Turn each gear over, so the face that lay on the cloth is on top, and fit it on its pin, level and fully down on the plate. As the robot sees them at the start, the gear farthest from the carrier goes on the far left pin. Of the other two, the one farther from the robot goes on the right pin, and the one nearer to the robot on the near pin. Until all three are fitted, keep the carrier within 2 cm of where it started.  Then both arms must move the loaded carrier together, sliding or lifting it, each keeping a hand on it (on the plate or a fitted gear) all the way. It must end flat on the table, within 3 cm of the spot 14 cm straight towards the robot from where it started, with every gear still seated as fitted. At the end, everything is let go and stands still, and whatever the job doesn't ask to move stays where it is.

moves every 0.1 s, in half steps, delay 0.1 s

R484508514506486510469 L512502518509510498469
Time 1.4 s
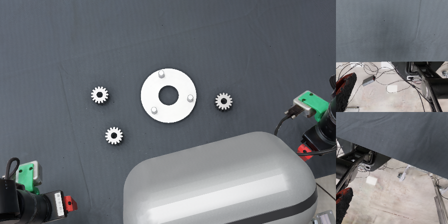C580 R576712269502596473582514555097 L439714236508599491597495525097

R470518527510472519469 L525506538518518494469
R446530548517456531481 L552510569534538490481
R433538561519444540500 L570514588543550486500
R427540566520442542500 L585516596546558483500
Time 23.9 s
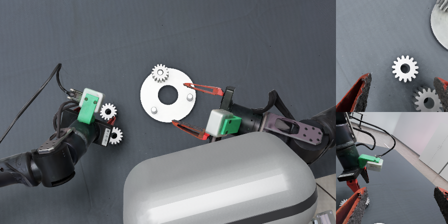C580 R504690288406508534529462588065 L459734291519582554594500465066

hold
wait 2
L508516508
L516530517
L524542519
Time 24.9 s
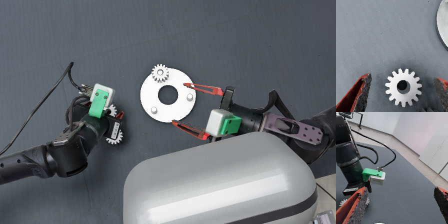C580 R504690288406508534529462588065 L463746297519582554594501465066

L504532499
L505520497498502500464
L503510497498502500464
L500502498500500500477
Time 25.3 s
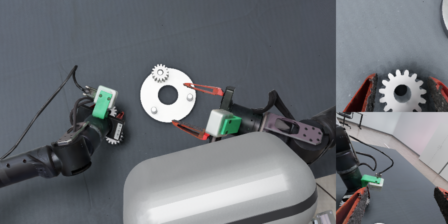C580 R504690288406508534529462588065 L463749297520582554593501465042

L500500498500500500489
L500502498498500500489
L500502498498500500489
R499500498 L495476497
R497498497502500500500 L489452495
R491492494505498505500 L495412497496506476490
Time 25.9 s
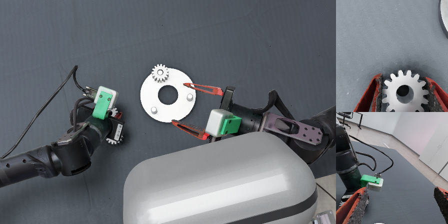C580 R504690288406507534529462588065 L463748294521584551593499464042

R486488490506500508500 L496378507495512455490
R482486483508500510500 L492380516492514442490
R476482479511500513500 L491398520490514435490
R471478476513498516500 L491422520488510441490
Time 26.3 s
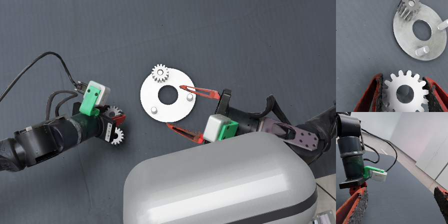C580 R501686286406498534532458585065 L469729292560571536578457453042

R465476475514498518500 L494434517489508448490
R463474474514500518500 L503440511488508449490
R464476472514500518500 L509444513486508451490
R465478477513498516500 L514442510483510446490
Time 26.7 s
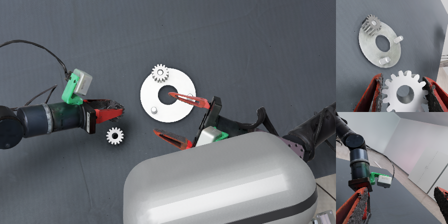C580 R494680281408481534539454580065 L471716292588543522548426453042

R466484481511498513500 L521440505482514442490
R467490492510498511500 L529434501478520432490
R469500500504498507500 L533428498476524424490
R475506508 L537426499477524420490
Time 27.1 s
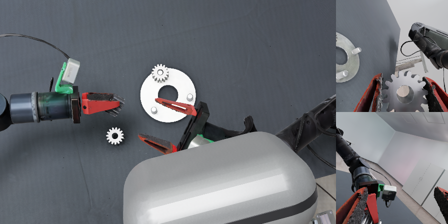C580 R488679280409474532541452577065 L474701293600497507500408461042

R481508512 L543428494477526420490
R485506511 L543432492478528424490
R489504510 L543434492480526427490
R493502504 L534450494485520445490
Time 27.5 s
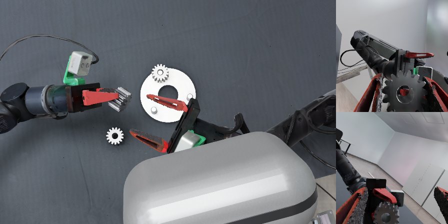C580 R486680282409474532541452577065 L478689292588454497454414476042

R495502503 L528466495491516463490
L515482498496508483490
L506490500500504494490
L500492500
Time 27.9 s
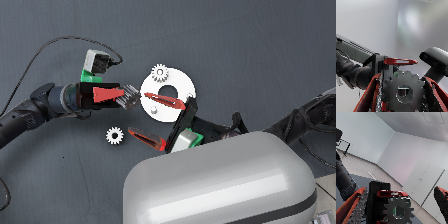C580 R485680283409474532541452577065 L482686292580440494440421483042

L498492500
L499492498
L499492498
L500492500
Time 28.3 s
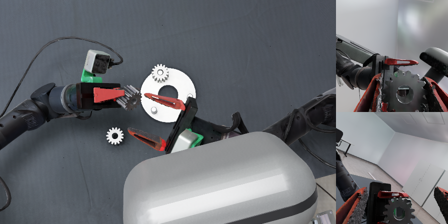C580 R485680283409473532541452577065 L482686292580440494440422483042

L500494502
L500494500
hold
hold
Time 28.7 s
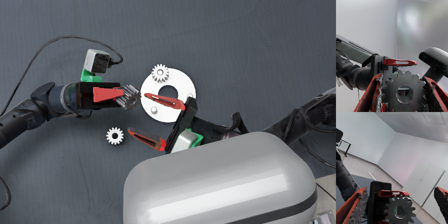C580 R485680283409473532541452577065 L482685292580440494440422483042

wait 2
R495510513
R489522528502502500500
R481526534
R476524531
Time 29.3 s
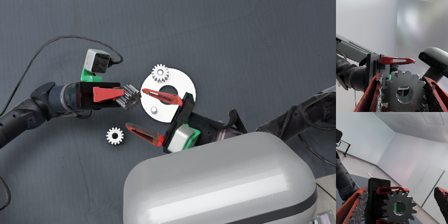C580 R482684288409473532542451577065 L482685292580440493440422483042

R475516525
R478512521
R487506509500502500465
R495502503500502500465
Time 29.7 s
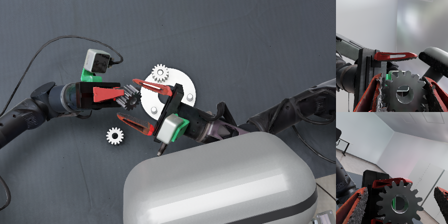C580 R479686291409473532542451577053 L482685292580440493440422483042

R500500500500500500478
R501502502500500500489
R501502502500500500489 L500502502500500500525
R501502502500502498489 L498502501500500500525
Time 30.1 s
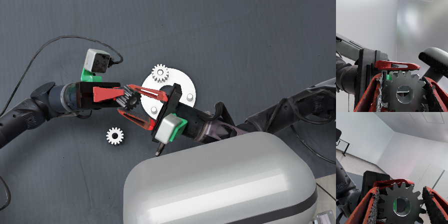C580 R478686291409473533542451577042 L481684292579439493439422483056

L497506503500498500518
R500496498 L497508503
R518494488497498497490 L481518518
R536494480495498495490 L465528532501500502500
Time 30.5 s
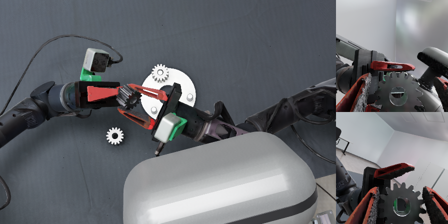C580 R480686289409475532540452578042 L479686294579439493439423483066

R562542501476494473490 L460552521524500527500
R579592531459490450490 L465566499547500549500
R594612551456490439490 L466564489557500558500
R598608554458490440490 L465560483561500559500
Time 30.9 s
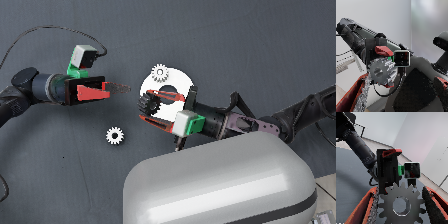C580 R494704293405516526519467592042 L474699291593471476463417458066

R592602551459490444490 L462558480561500561500
R586598551460490446490 L461556476561500561500
R573590546462492453490 L459554475563500560500
R560580540466496462490 L457556475561500559500
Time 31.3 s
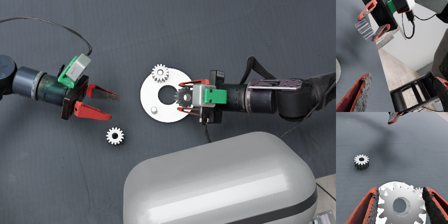C580 R510725300417554508503490599042 L469712286593523473495434425066

R530570526479498478490 L457556475561500559500
R504566516488500489490 L457554475561500559500
R487552501493498496490 L459554473562500557500
R479536493 L460556471560500557500
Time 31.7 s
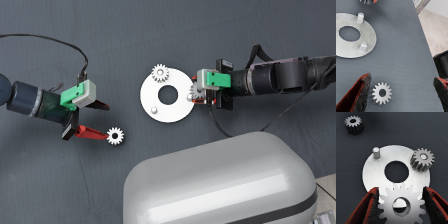C580 R513736304422563504503496600042 L464723282576564488512469406066

R485514492 L473568475550500548500
R491502496 L491578477538500537500
R494496499 L507570479516500517500
R494496499 L517552482
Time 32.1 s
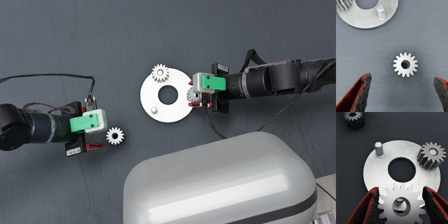C580 R512739303422563503502498600042 L461734280556582510516501401066

R494496499 L510530492
R494496499 L505516497
R496498499 L500508500
L500508502
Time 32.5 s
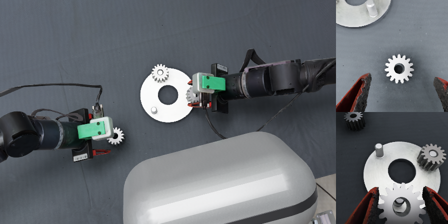C580 R512738303421562503502497600042 L463737279557582509515500401066

L498508501
L498508501
L498506500
hold
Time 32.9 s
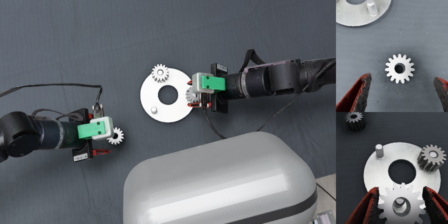C580 R512738303421562503502498600042 L463738279557582509516500401066

hold
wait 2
R496504501 L518512503
R493510502 L533526507
R492512500 L536538503
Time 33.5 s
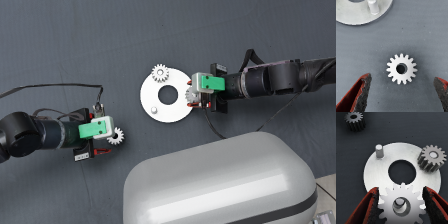C580 R511739303421562503502498600042 L465741280556582510517501401066

R494512499 L532544498
R498512500 L519542497
R498514500 L514538495
R500518500500500498490 L507524496500502500464
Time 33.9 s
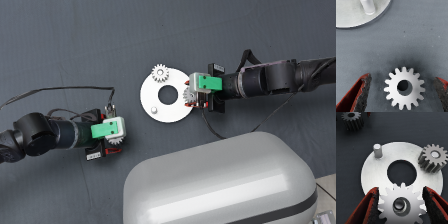C580 R510741304421562503502498600042 L468749280557582509516500401060

R498520500500500494490 L503512497500502500464
R496522499498500483490 L500504498500500500477
R496524499496500474490 L500502498500500500489
R496524499496500483490 L500502498500500500489
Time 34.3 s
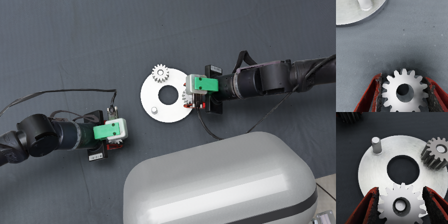C580 R510745303428569502501499600042 L469749280557582509516500401042

R498526500498500491490 L500502500500500500489
R500520500
R500510498
hold
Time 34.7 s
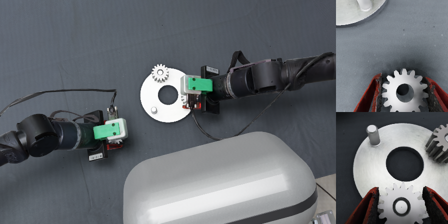C580 R509748304430571501502500600042 L469749280557582509516500401042

hold
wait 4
R500502498500500500526 L495478497
R500500498500500500526 L489456495
R502498500500500500518 L492414500487500486490
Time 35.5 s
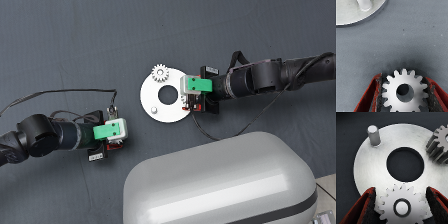C580 R509748303430571501501500600065 L469746277558581505515495401042

R503498503 L493380513474498471490
R518478503 L500380533463496460490
R531458502 L504396540455494451490
R523412491514504516500 L519406538448494445490
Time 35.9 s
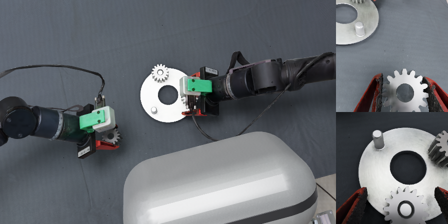C580 R510744302429571500500500600066 L469729279577562487512466407042

R510380478529508532500 L529410532445496442490
R482364456539506549500 L532410529445496442490
R463366449543508557500 L535414525445498442490
R454372437543508558500 L534414521445500440490
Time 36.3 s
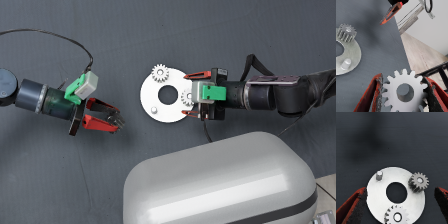C580 R505714296410537523513472595066 L473710285596513475492428432042

R450372436543508557500 L534416519443500440490
R445370434543506558500 L535416517443500440490
R441368431542506560500 L533418517443500440490
R440396452535504550500 L529422516446500443490
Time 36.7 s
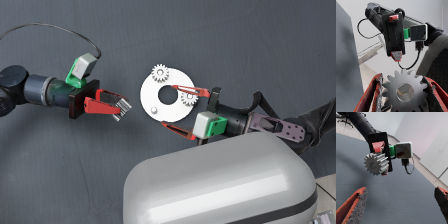C580 R494688285406489533534452581066 L478695290592465482461416463042

R436420469526502542500 L523426514448500445490
R449466499515502522500 L517442506463502460490
R464500511502500507500 L514458502476504471490
R486510515 L506472500489502485490
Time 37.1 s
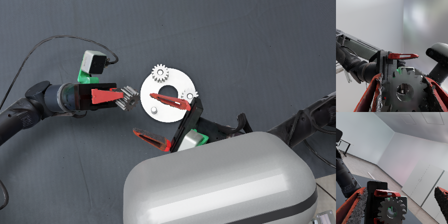C580 R486682284409474533542452577066 L481688292581442494442421482042

R496504507 L502480499498502493490
L500482498
L498482500
L498482500
L498482500
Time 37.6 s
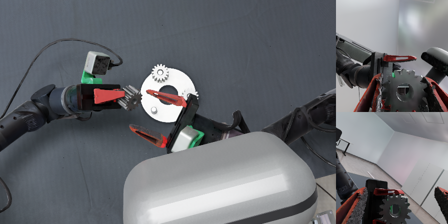C580 R486682284409474533542451577066 L482687291580441495441421483042

L498486501
L498490501
L498494500
L500496500
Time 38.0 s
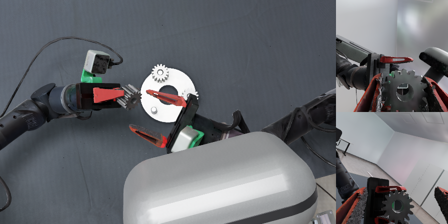C580 R486682284409473532542451577066 L482686292580440494440422483042

hold
hold
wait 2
R491506510
R482512520
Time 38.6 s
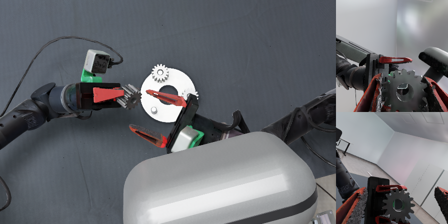C580 R485683285409474532542452577066 L482685292580440494440422483042

R475516525
R471514524
R475512518
R478508515
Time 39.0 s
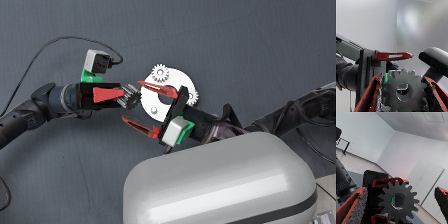C580 R481686290409474533542451577066 L482685292580440494440422483042

R486504507500500500464
R493500502502500500464
R496498499500500502477
R498500501500500502489
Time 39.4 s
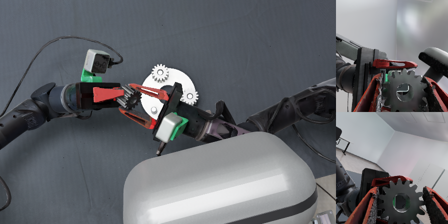C580 R479687291409473532541451577042 L481685292580440494440422483042

R498500500500500500489 L498502500500500500525
R500498500500500500489 L498502500500500500525
L499506504500500502518
R499496498 L497508505
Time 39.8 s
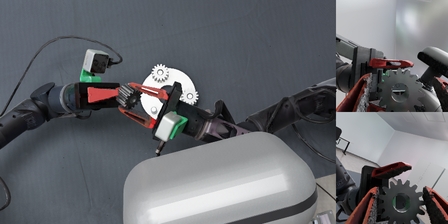C580 R479687292409474533541451577042 L481685291579439493439423483066

R514494487499500498490 L483514518
R529494476495498495490 L472522530
R532540488476492473490 L473546543524496521500
R532592512459490450490 L479564548546496539500
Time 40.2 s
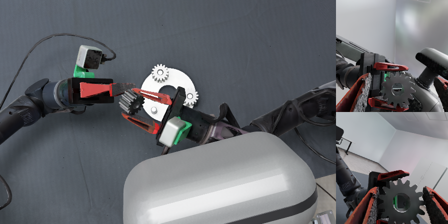C580 R481690288406484531535455582042 L476690295582443490443421479066

R532608527453490442490 L490562553558494546500
R532600527455488443490 L503554546562494549500
R530598526457488443490 L506552541564496549500
R528598526456488445490 L501552544564496549500
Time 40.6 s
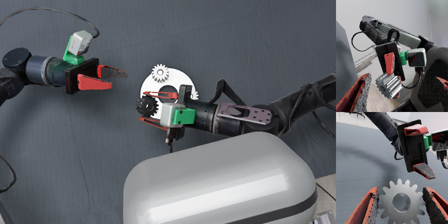C580 R488716292410539517510479597042 L474704303596486476474426438066

R521592524462490455490 L497554545561494551500
R513582522468492463490 L497554543561494551500
R497570512479496478490 L494552538564494549500
R483558504489498493490 L486552538564494549500
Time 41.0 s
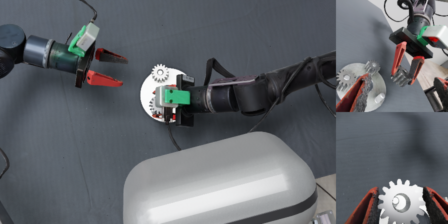C580 R491732297421561506503495600042 L476717311594530483499455411066

R481544493494496499490 L482556537562494549500
R486536490 L484558537562494549500
R489514493 L497566528550494538500
R493502496 L510574519537496526500
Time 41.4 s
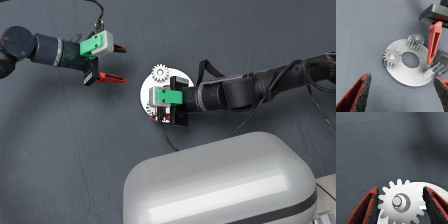C580 R489739296422563503502497600042 L474729319580560505510496401066

R497494497 L513564507517498515500
R497496497 L516552494
R497496497 L514528495
R497494497 L506516500
